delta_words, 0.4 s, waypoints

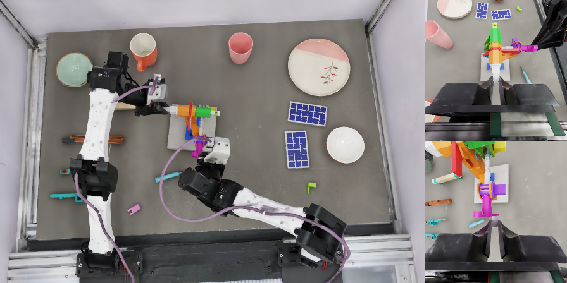R -31 1317 281, -11 64 76, 97 25 -8, 14. L -143 1258 436, 85 52 -9, -8 -3 -100, 13. Camera 1441, 0 97 26, 100 0 0

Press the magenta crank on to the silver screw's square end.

R left 4 up 4 away 1 tipaway 1 close 14 L right 0 tipaway 0 close 13
